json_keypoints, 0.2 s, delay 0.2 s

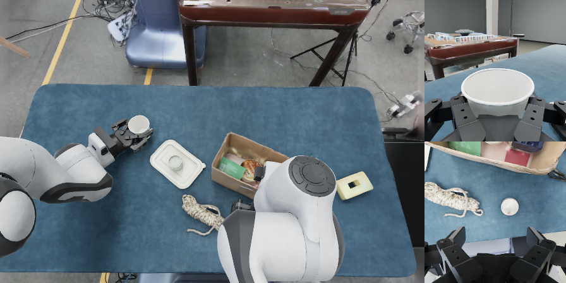R 311 -165 204, -11 8 -99, -19 -98 -6, 85. L 649 208 59, 71 -68 -17, -69 -73 0, 63. Camera 252 -42 870, 39 -1 -92, 2 -100 1
{"right": {"points": [323.7, -173.9, 323.3, 321.2, -113.2, 207.2, 300.9, -215.9, 201.3]}, "left": {"points": [563.3, 289.7, 80.3, 620.5, 178.2, 59.5, 677.5, 238.4, 59.5]}}

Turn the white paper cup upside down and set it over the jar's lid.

{"right": {"points": [354.8, -178.1, 316.2, 352.3, -106.2, 206.7, 295.8, -194.5, 200.4]}, "left": {"points": [561.5, 285.6, 123.9, 615.8, 172.5, 104.1, 674.0, 231.7, 100.1]}}
